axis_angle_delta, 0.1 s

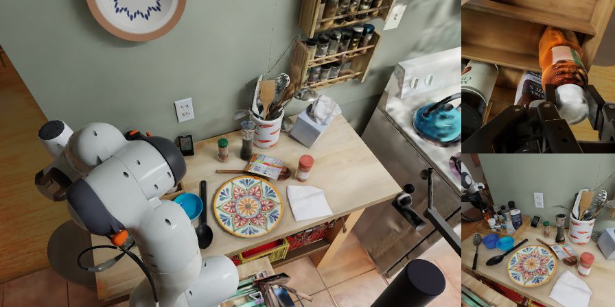R 518 262 144, 17 4 -98, -25 97 -1, 30. Camera -236 -39 1126, 59 -18 -79, -29 -96 0

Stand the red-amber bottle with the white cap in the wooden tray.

position: -0.1 0.0 -0.2; rotation: 0.40 -0.86 -0.32 1.6; gripper: 5.4
